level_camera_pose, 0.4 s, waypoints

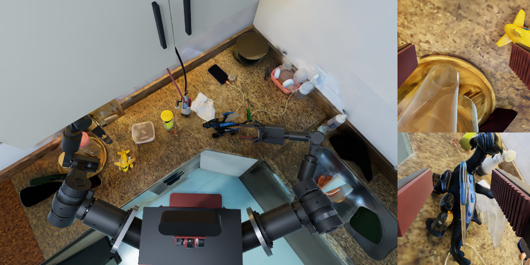R 231 1136 409, -89 40 23, -9 -64 76, 58. L -491 1152 383, -2 100 0, 72 2 -70, 86. Camera 1294, 0 94 33, 100 0 0
R558784352411540523491436576058 L377788346498600500572502430086

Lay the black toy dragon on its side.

R552787355411540524492436577047
